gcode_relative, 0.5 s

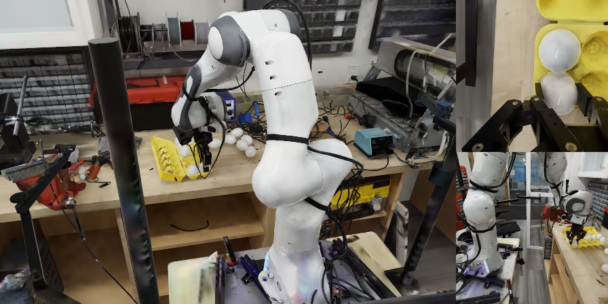R 527 162 45, -2 -2 -100, 99 14 -2, 43. Camera -585 289 772, 84 -17 -51, -20 -98 0

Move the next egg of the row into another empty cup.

G91 G1 X0.1 Y-0.1 Z0.4 A0.1 B0.1 C0.1 S3.0
